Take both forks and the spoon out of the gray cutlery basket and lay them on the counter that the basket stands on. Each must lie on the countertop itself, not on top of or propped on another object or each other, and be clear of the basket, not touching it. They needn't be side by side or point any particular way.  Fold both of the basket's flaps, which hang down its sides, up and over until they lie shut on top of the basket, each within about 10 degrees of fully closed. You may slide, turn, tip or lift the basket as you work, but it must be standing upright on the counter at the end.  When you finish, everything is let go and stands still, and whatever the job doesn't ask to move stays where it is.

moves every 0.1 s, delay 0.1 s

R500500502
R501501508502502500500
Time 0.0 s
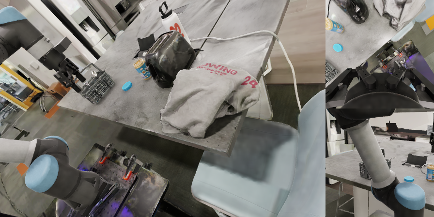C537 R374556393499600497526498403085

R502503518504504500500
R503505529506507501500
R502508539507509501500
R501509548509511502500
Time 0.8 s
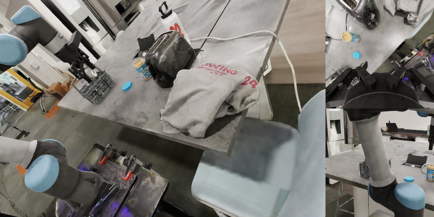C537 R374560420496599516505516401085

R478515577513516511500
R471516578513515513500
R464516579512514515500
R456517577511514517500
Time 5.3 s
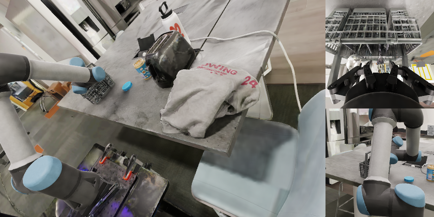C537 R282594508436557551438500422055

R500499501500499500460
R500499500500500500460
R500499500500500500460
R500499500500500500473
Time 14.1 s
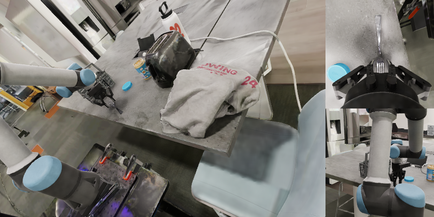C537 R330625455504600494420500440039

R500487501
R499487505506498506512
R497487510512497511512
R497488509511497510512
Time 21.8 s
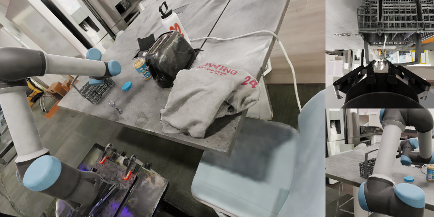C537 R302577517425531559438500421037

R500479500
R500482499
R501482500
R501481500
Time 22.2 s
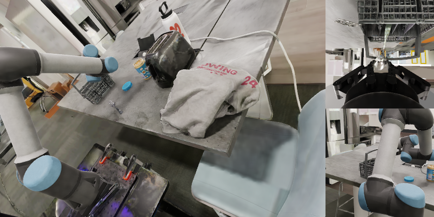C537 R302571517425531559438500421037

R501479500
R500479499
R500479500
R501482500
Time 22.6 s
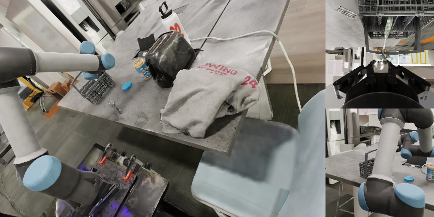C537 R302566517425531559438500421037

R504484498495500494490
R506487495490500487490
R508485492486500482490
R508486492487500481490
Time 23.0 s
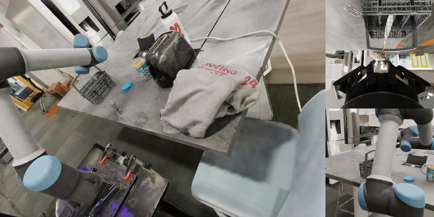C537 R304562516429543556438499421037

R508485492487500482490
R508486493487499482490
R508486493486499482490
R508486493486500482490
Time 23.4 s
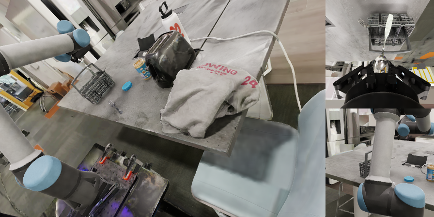C537 R307559514441566546438499422037

R505489495492500488490
R502493497497500495490
R500496499
R500496499
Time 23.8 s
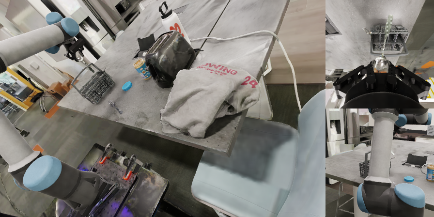C537 R308556512450578538438499422037

R500496499
R500497499
R500498499
hold
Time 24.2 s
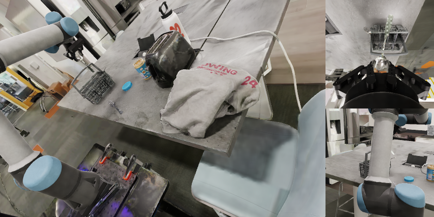C537 R308556512450578539438500421037

hold
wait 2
R507509502498502499490
R527531506492507495490
R555563509484513490490
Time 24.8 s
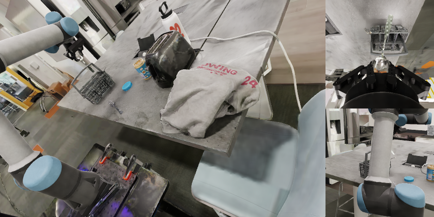C537 R310557512452579538437499422037

R582591508477519485490
R599608501473522482490
R606613491471524480490
R604607482471523480490
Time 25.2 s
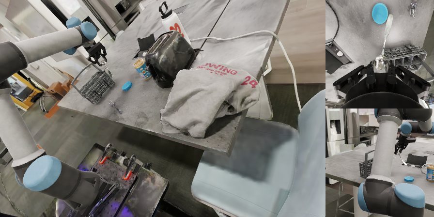C537 R338588514475594523420494440037

R593593476474520481490
R575573476480515484490
R548547482487509489490
R522522492494504495490
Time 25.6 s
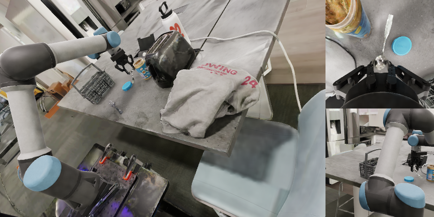C537 R369619506500600497408499461037

R506507499
R501503501
R501503501
R501502501
hold
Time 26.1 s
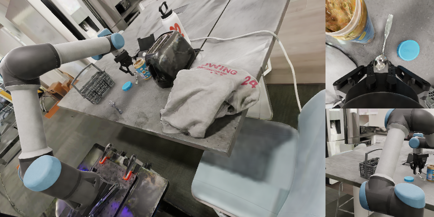C537 R373622505502600494407500463037

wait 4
R500505500
R500509500
R500512500
R499508499
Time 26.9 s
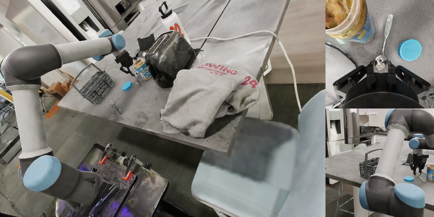C537 R373624505502600494407500463037

R499505499
R499503498
R499502499
R499502499
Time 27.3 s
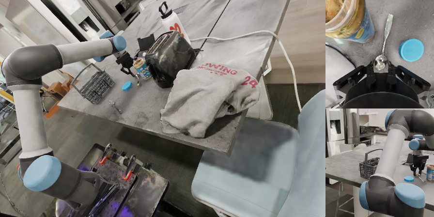C537 R373625505502600493407500463037

R500502499500500500516
R500502499500500500516
R500501500500500500516
R499500500500500500513
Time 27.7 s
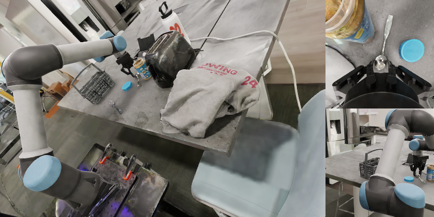C537 R373626505502600494407500463045

R499494500
R499488499
R499483500
R500485500
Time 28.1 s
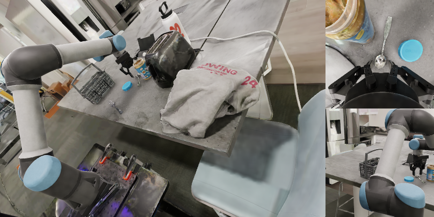C537 R373624505502600493407500463053

R497485502500492500500
R493485503500483500500
R493487503500485499500
R497491503501493499500
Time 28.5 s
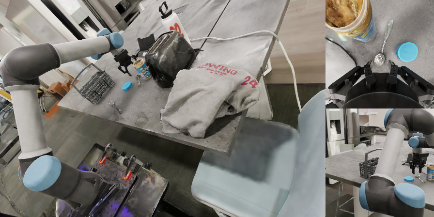C537 R372620505503600493412499453053

R500494502
R499495501
R499495501
R499496501
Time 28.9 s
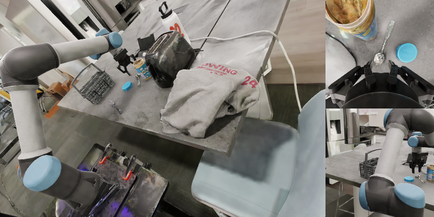C537 R371620505504600493413500450053

R500497501
hold
R495494503500497500500
R482482510500488500500
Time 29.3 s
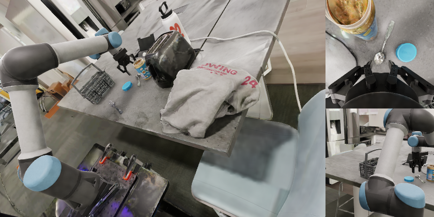C537 R371619506504600494413500450053

R463464519500477500500
R446447525500466500500
R434436526500461500500
R429433522499459499500
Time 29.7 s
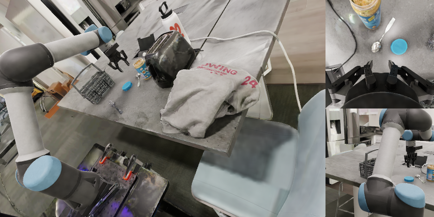C537 R354603513506600495437500423053

R432436515499462499500
R443447509499468499500
R462464504500479500500
R482483502500490500500
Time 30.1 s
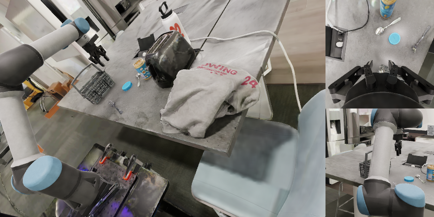C537 R335585517508600497470499405053

R496495500
hold
hold
hold
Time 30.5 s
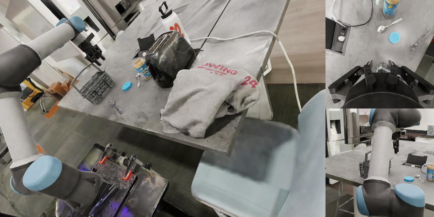C537 R332582517508600498475500403053

R496505501
R492509503
R489513504
R489515504
R489516504
R489517504
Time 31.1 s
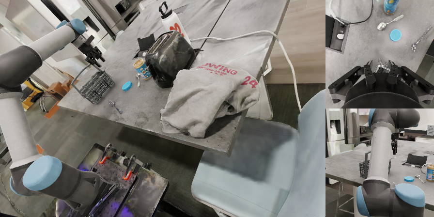C537 R328585518508600498475500403053

R489517503
R491519502
R494521501
R495522501
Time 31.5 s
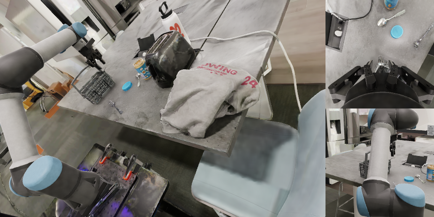C537 R325589520508600498475500403053

R495522500
R496519500
R498514500
R499509500
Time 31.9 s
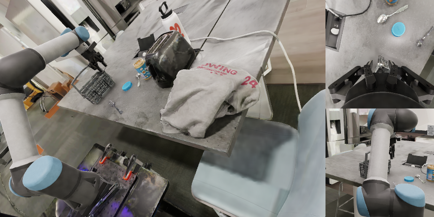C537 R324594520508600498475500403053

R499508499
R499507499
R499507499
R499506500
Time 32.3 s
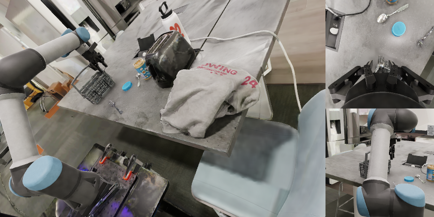C537 R323595520508600498475500403053

R499506500500500500460
R499505500500500500460
R499504499500500500460
R499501500499500500462
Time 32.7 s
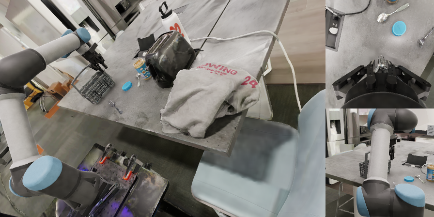C537 R323596520508600498475500403031

R500501500499500500476
R500500500500500500479
R501494499500500500479
R502488499500500500479
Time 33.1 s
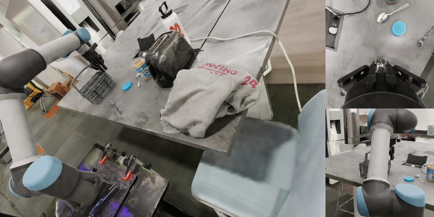C537 R323596520508600498475500403022

R503485499
R507487499502500503490
R511487498503500507490
R515487497504500510490
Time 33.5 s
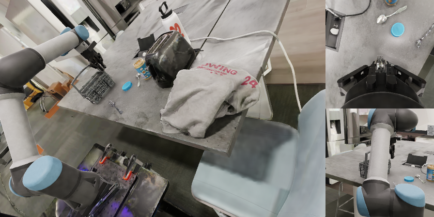C537 R324593519506600498475499403022

R515487497503500511490
R510491498502500507490
R510491498502500507490
R510491497502500508490
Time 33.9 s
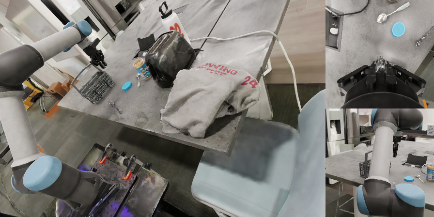C537 R329590519494600501475499403022

R514489496503500511490
R514488496503500511490
R510491497503500507490
R510492497503500508490
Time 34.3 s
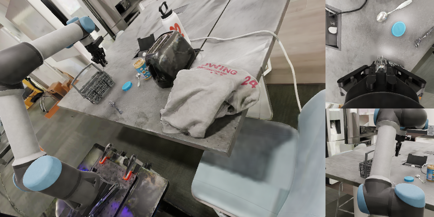C537 R333587518483598504475499403022

R511493497503500510490
R515490496504500514490
R510492497503500509490
R509493497503500509490
